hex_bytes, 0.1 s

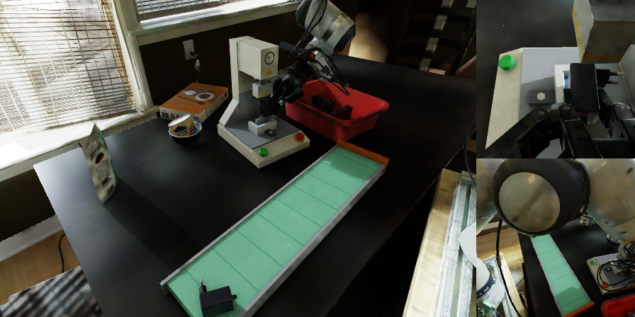R 103 402 857, -68 64 -36, -50 -5 86, 28. Camera 535, -3 59 81, 100 4 0

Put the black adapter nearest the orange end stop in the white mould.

7F98088138027F9802FEA
